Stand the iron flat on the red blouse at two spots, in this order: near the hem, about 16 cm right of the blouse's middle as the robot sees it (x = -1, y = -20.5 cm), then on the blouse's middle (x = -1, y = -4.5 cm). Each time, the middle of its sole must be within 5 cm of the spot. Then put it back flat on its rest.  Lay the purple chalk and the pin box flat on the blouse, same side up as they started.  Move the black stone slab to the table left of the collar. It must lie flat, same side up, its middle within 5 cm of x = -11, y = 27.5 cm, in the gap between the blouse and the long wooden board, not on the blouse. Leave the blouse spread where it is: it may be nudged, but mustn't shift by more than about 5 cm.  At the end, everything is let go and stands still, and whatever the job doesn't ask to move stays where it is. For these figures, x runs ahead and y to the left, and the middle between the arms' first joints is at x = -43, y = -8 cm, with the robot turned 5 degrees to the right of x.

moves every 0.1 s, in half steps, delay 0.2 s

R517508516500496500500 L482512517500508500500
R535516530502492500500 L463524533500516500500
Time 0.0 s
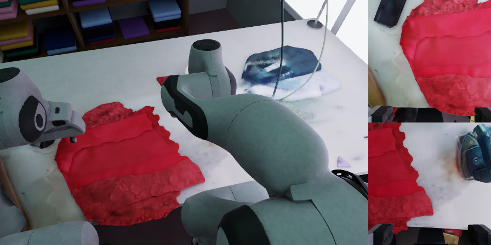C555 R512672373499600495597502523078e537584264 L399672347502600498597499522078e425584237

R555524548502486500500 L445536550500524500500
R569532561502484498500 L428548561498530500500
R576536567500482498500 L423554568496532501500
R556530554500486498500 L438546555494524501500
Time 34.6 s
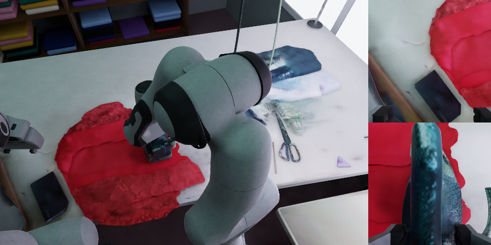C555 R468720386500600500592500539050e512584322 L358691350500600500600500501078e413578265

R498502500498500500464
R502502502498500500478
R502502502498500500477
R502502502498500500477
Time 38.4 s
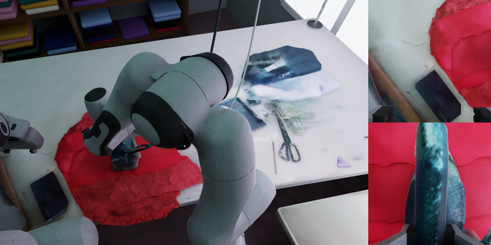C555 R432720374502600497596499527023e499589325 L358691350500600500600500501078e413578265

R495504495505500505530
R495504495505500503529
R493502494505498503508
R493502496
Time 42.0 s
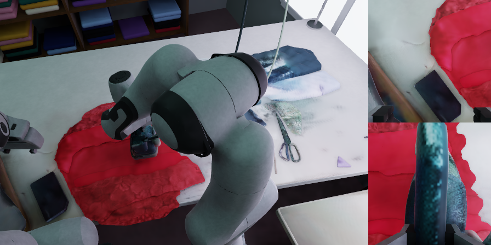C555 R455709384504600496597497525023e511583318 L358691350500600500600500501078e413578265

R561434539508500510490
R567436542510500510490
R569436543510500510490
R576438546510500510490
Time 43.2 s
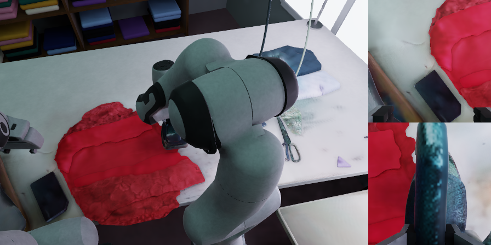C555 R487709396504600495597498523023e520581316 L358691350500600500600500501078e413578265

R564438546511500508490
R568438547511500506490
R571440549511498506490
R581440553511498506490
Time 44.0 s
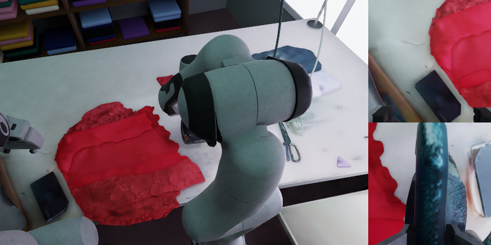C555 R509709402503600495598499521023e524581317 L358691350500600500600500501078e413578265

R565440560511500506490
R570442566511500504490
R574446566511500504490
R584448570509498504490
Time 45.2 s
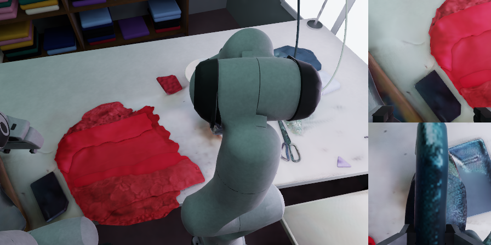C555 R540708414502600497598499519023e529583325 L358691350500600500600500501078e413578265

R562466558507498504490
R556478554507498504490
R543498550507498504490
R531512547509498504490
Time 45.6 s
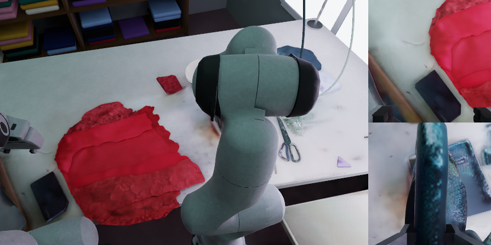C555 R548710417502600496598499518023e530585329 L358691350500600500600500501078e413578265

R521512545509498504490
R515506544512498502490
R512494541512498502490
R512486541514498503490
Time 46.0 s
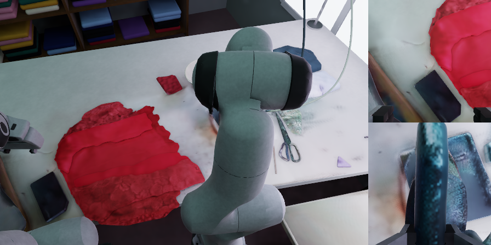C555 R551719417501600494598500518023e530588335 L358691350500600500600500501078e413578265

R500500500500500500490
hold
hold
hold
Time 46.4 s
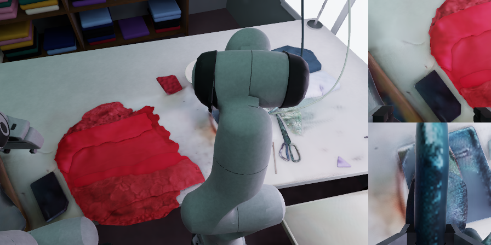C555 R551719416501600493598500518023e530589336 L358691350500600500600500501078e413578265

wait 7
R500500500500500500538
R500500500500500500538
R500500500500500500536
R500500500500500500515
hold
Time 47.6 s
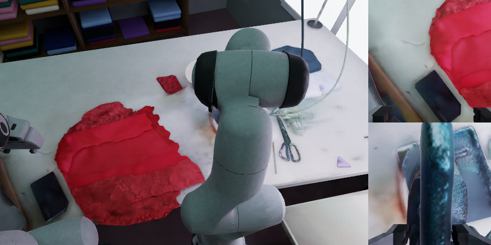C555 R551719417501600493598500518062e530589336 L358691350500600500600500501078e413578265

R504500499
R504500499
R504500499
R504500499
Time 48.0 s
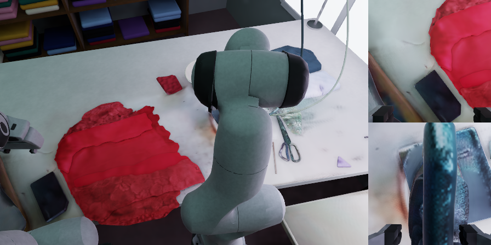C555 R551719417501600494598500518060e530589336 L358691350500600500600500501078e413578265

R504500499
R504500499
R504500499
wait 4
R502470500
R504442501
R517406516500502500506
R526382532500506502506
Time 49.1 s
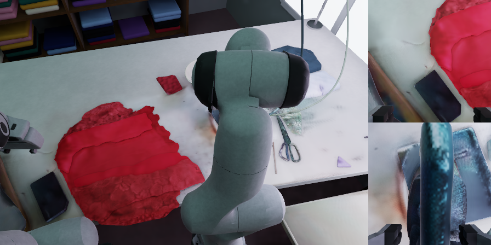C555 R551718417502600494598500519060e530588334 L358691350500600500600500501078e413578265

R527402536500524500506
R525434536500538500500
R522470533500548500500
R521492535498554500500
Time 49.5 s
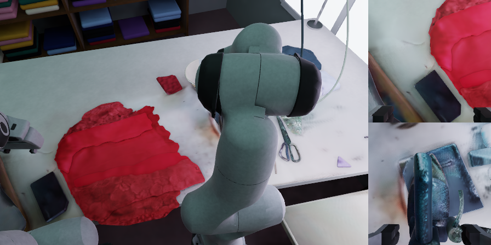C555 R556702421501600495599500510065e532585329 L358691350500600500600500501078e413578265

R525504546498556500500
R529508557498558500500
R532512564500558502500
R531514568500558502500
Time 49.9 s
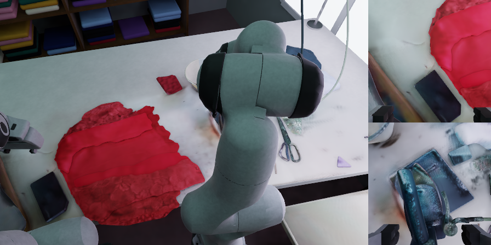C555 R560699425501600496599498484065e532586330 L358691350500600500600500501078e413578265

R533514570500558502505
R533514570500558502505
R532512572500560502505
R532512572500560502500
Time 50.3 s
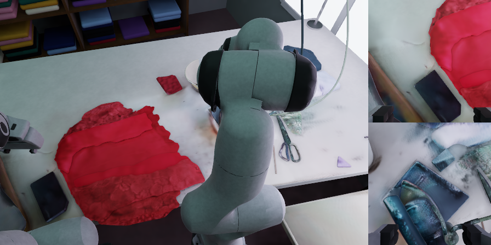C555 R566699432501600497590498457068e532589336 L358691350500600500600500501078e413578265

R530512572500558502500
R530514572500558502500
R527518567502558502500
R526520564502558502500
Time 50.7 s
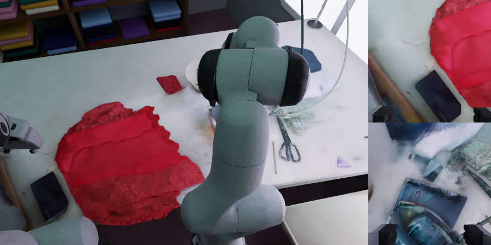C555 R572699440501600498574498433070e533593342 L358691350500600500600500501078e413578265

R523524558501558504500
R520528553501558504500
R527546557499548504500
R533564560500538502500
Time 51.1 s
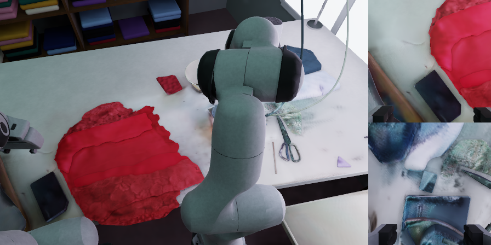C555 R576700447501600500552499415070e533598348 L358691350500600500600500501078e413578265

R529562555500526502500
R526580544500516502500
R519586537499508504500
R514588531
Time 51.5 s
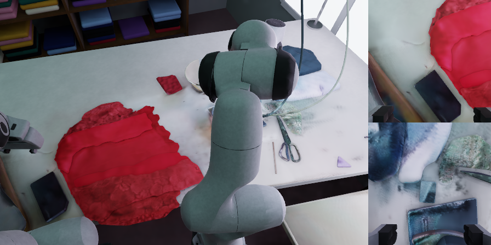C555 R582707451501600499539499408070e534604354 L358691350500600500600500501078e413578265

R510582531
R506564530
R503554527
R499546526505498503500
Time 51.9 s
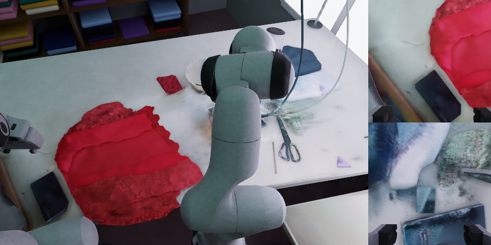C555 R585718452501600497536497407070e536610359 L358691350500600500600500501078e413578265

R497542524505498503500
R497540524505498503500
R498538522505498503500
R498536522505498503500
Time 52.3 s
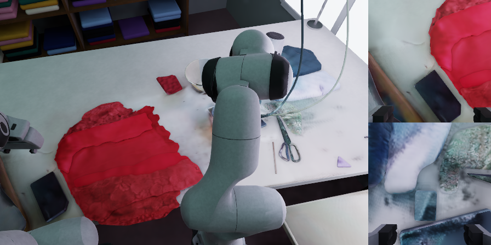C555 R586722453502600497536497407070e537613362 L358691350500600500600500501078e413578265

R496534520505496505500
R496534520505496505500
R494530521505496505500
R494524521505498503500
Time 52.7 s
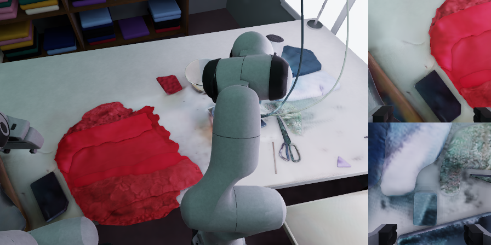C555 R587725453502600497536497407070e537615363 L358691350500600500600500501078e413578265

R492520521505498503500
R492518521505498503500
R490516518505498503500
R490516518505498503500
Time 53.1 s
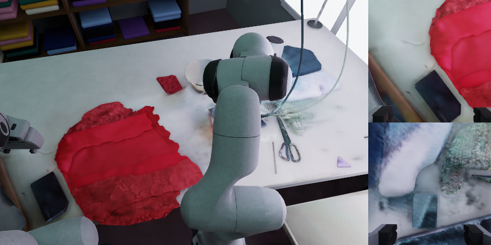C555 R587726453502600497536497407070e538616363 L358691350500600500600500501078e413578265

R493516515505498503500
R496512511
R499506506
hold
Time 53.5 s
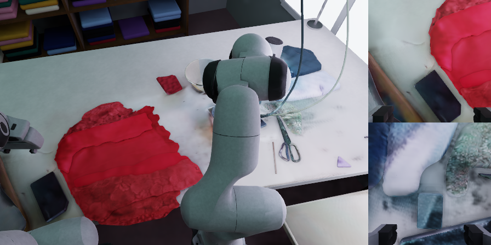C555 R586728455500600499536499407070e538617364 L358691350500600500600500501078e413578265

R502496500
R500496498
R498496498
R498498498
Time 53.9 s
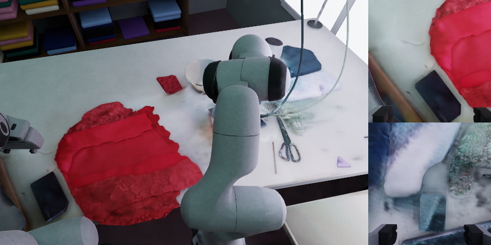C555 R586728456500600500537500407070e538618365 L358691350500600500600500501078e413578265

R496498497
R498498498
R498498498
R498498498
R498498498
R501522496500504500500
R503542495500506500500
R504544493500506500500
R506554493498506500500
R505554497498506498500
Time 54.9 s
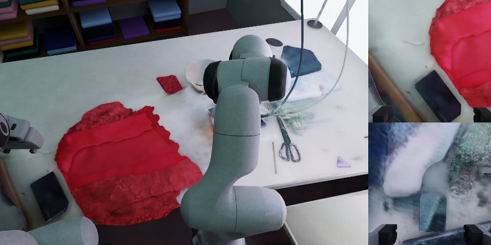C555 R586731455499600500536500407070e538619365 L358691350500600500600500501078e413578265

R504550499500506498500
R504542503500506498500
R503536505
R503530507
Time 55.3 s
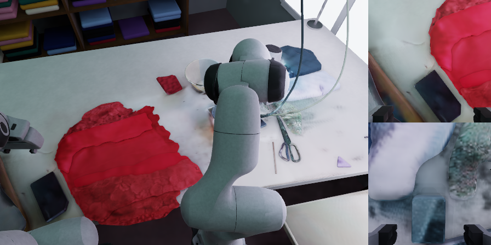C555 R586738454499600499534500406070e539622367 L358691350500600500600500501078e413578265

R504528509
R504528511
R504528511
R504528509
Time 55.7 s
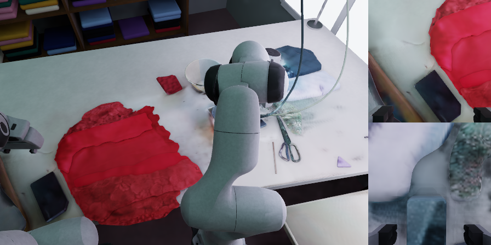C555 R586741453499600499534500406070e539624368 L358691350500600500600500501078e413578265

R504522509
R504516509
R504512509
R504508509
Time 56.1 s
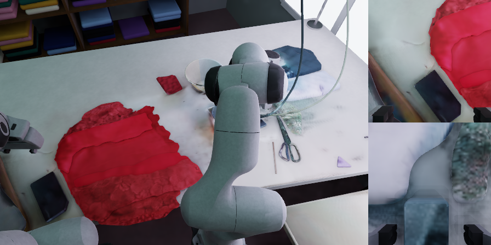C555 R586743453499600499534499406070e539626368 L358691350500600500600500501078e413578265

R502508509
R503506505
R502504502
hold
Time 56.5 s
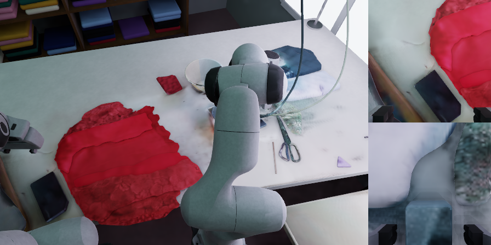C555 R587744454499600500533500406070e540627369 L358691350500600500600500501078e413578265

hold
hold
hold
R500498498500500500463
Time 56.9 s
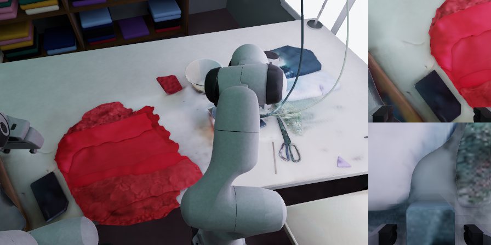C555 R587744455500600500532500405070e540627369 L358691350500600500600500501078e413578265

R500498498500500500463
R500498498500500500477
R498498498500500500490
R498498498500500500490
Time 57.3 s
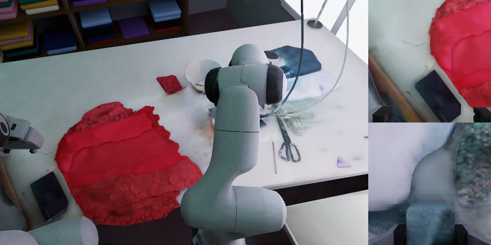C555 R587744455500600500532500405044e540627369 L358691350500600500600500501078e413578265

R498498498500500500490
R498470498
R498444498
R498400498
R497364493
R495338485
R490326478494498501490
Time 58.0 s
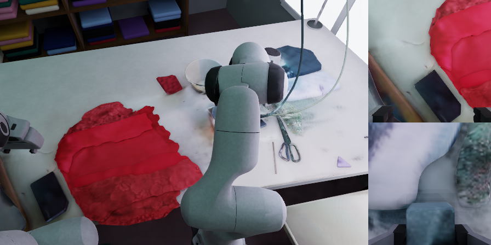C555 R588736457500600502532502405044e539623367 L358691350500600500600500501078e413578265

R469334463492498500490
R451346451492500500490
R427388438492486498490
R412424431492474498490
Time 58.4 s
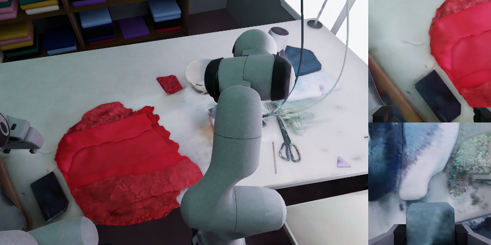C555 R587711458500600503532503405044e537611360 L358691350500600500600500501078e413578265

R426460434492474498490
R424482431492470500490
R426492432494468499490
R420494430496466499490
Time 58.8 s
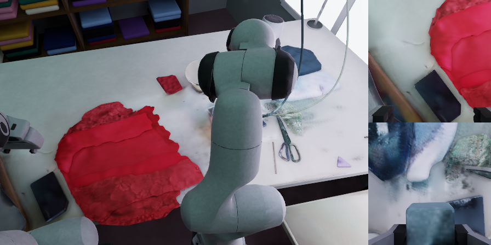C555 R575702453500600501541501409044e533601352 L358691350500600500600500501078e413578265

R436494444498472500490
R430492443500472500490
R428490442500470498490
R419492436500466498490
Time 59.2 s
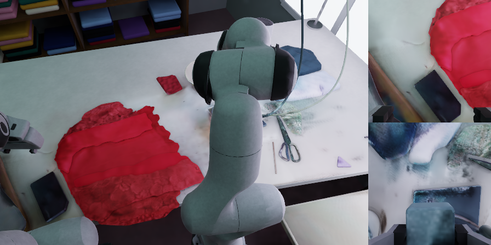C555 R565703447499600500552500415044e530597347 L358691350500600500600500501078e413578265

R434492445500472498490
R430492443500472500490
R430492443500470500490
R421492437500468498490
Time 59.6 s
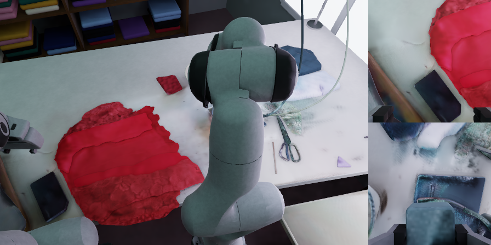C555 R554702442499600500562500422044e528593342 L358691350500600500600500501078e413578265

R438492446500474498490
R434492445500472498490
R432494445500470498490
R422496441500466498490
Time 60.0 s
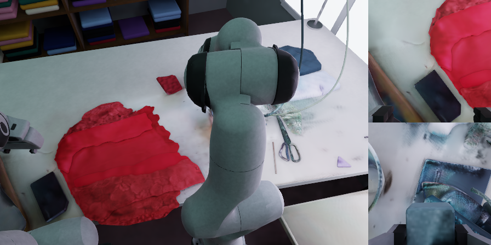C555 R543702437500600500571500430044e526589337 L358691350500600500600500501078e413578265

R439496451500472500490
R435498450500472500490
R435500450500470498490
R425504446500466498490
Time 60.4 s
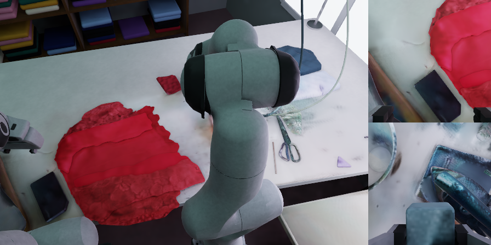C555 R532703432499600499579500439044e524587333 L358691350500600500600500501078e413578265

R440502453500472498490
R436506452500478498490
R436508454500482498490
R426510452500484498490
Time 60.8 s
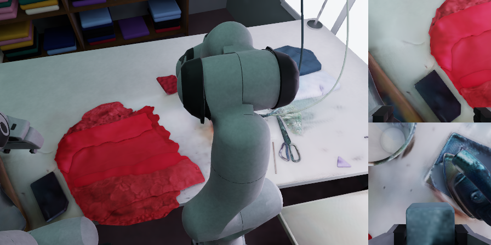C555 R521704427499600499586500449044e523586330 L358691350500600500600500501078e413578265

R441508459500488498490
R439510459500492498490
R435512458
R425516456
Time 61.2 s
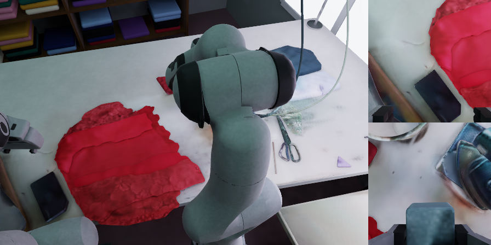C555 R511706422499600499589500454044e521585328 L358691350500600500600500501078e413578265

R443512462
R438516463
R438520463
R428524463
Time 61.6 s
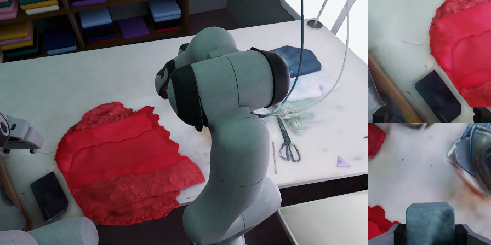C555 R500709418499600499589501455044e518585328 L358691350500600500600500501078e413578265

R443522468
R441528471
R438532473
R428538471
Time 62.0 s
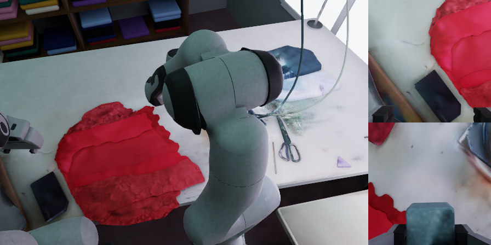C555 R489711414498600499589501455044e516586328 L358691350500600500600500501078e413578265

R444532476
R440534475
R435534476
R426536474
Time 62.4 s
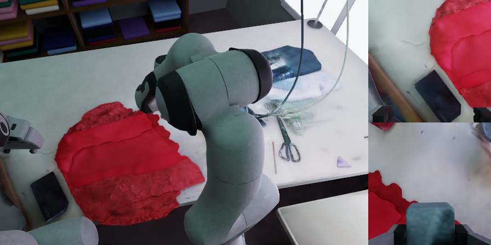C555 R479715410498600499589501455044e512587329 L358691350500600500600500501078e413578265

R440530482
R436532483
R431534486
R422538484
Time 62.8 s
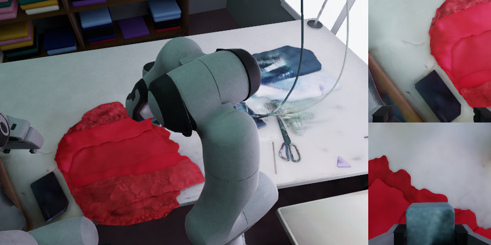C555 R469719406498600499589501455044e508589330 L358691350500600500600500501078e413578265

R437532487
R437542487
R439548489
R449546491
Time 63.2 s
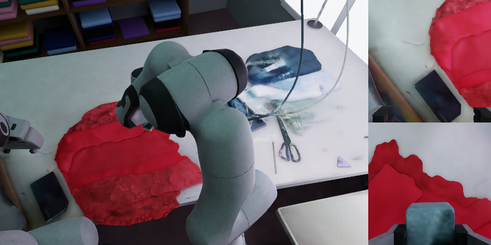C555 R459723402498600499589501455044e503591332 L358691350500600500600500501078e413578265

R456556495
R468558497
R477558501
R483548503
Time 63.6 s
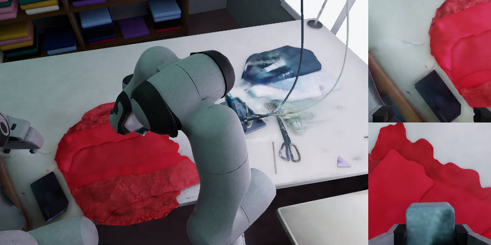C555 R452729400499600499589501455044e498595334 L358691350500600500600500501078e413578265

R487542503
R491536504
R493532505
R495530503
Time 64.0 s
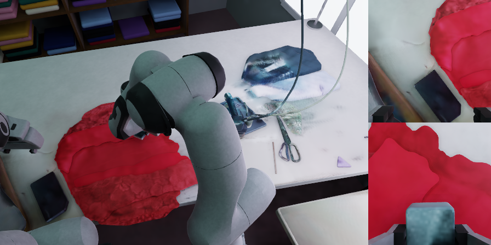C555 R450735400499600499589500455045e495598337 L358691350500600500600500501078e413578265

R495528503
R495528503
R493528503
R495522503
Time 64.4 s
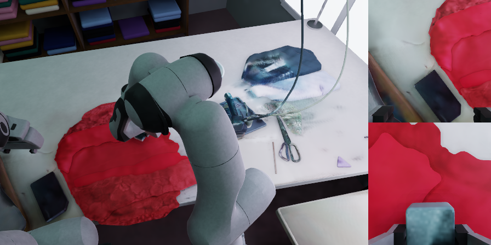C555 R450738400499600499589500455045e494600339 L358691350500600500600500501078e413578265

R495516503500500498525
R496512501500500498525
R496508501502500498520
R496508501
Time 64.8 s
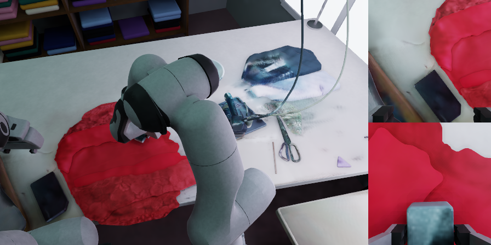C555 R450740400499600499589500455068e493602340 L358691350500600500600500501078e413578265

R498508500
R498508500
R500506502
R502504502
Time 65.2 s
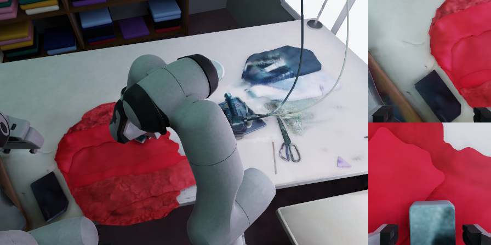C555 R449741400499600500589500455067e492602340 L358691350500600500600500501078e413578265

R503500505
R504498503
hold
hold
